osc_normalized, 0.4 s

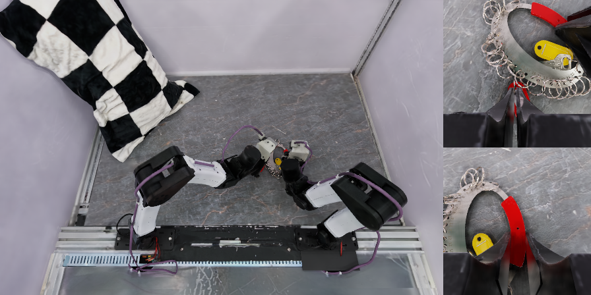R 289 -213 19, 91 -12 -40, -13 -99 -1, 18. L 280 -107 29, 59 -62 -52, -73 -69 -2, 1. Camera -167 14 956, 48 3 -88, 1 -100 -3

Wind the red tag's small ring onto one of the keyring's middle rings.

[0.000, -0.010, 0.002, -0.004, -0.001, -0.011, 1.00, -0.027, -0.004, 0.006, -0.121, -0.094, -0.018, 1.00]
